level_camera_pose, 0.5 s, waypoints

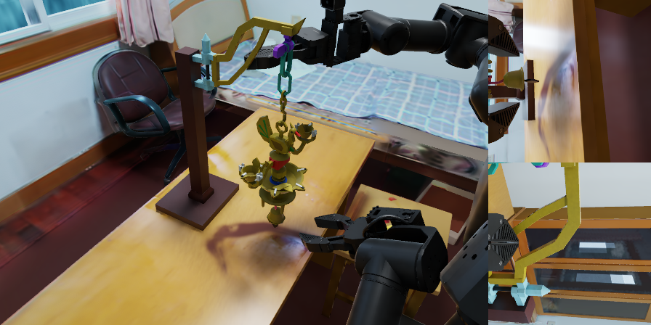R 14 288 723, -90 8 -43, -44 0 90, 0. L 162 659 586, -63 50 60, -68 3 -73, 60. Camera 760, 0 61 79, 100 0 0
R503572431410508457456500590000 L541665397437550560432503427060

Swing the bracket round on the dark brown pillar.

R501572426407509463463500593000 L541665397437550560432503427061
